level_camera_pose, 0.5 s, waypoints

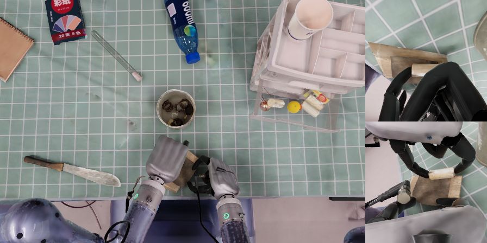R 10 769 -68, -82 57 1, 28 39 87, 35, tips 1 94 120, -12 124 145, -13 78 80, -33 85 79, -50 86 72. L -34 765 -20, 31 94 -14, 43 -1 91, 48, tips 17 90 125, 35 131 145, 29 86 80, 43 86 70, 61 88 61. Camera 801, -2 99 11, 100 2 0
R502692233418557501528539587035t500500500i500500500m500500500r500500500l500500500 L492691245531594486543499591048t500500500i500500500m500500500r500500500l500500500

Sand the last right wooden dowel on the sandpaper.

R503693232419558500529540587043t500500499i500499500 L496692241533593484544500590000
